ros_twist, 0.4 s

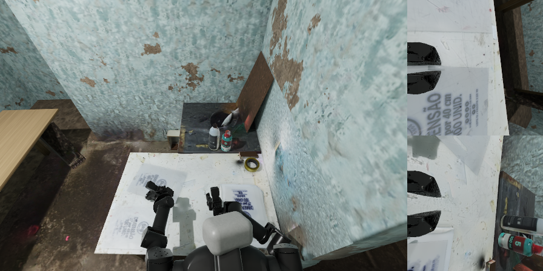R 469 4 170, 76 8 -64, 11 -99 1, 24. L 543 482 20, 23 73 -64, 95 -31 -1, 9. Camera -59 78 1353, 67 -3 -75, -5 -100 0

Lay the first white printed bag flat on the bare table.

right_twist: {linear: {x: 0.000, y: 0.000, z: 0.000}, angular: {x: 0.00, y: 0.00, z: 0.00}}
right_gripper: {position: 0.025}
left_twist: {linear: {x: -0.024, y: 0.038, z: -0.002}, angular: {x: -0.01, y: 0.00, z: 0.16}}
left_gripper: {position: 0.000}
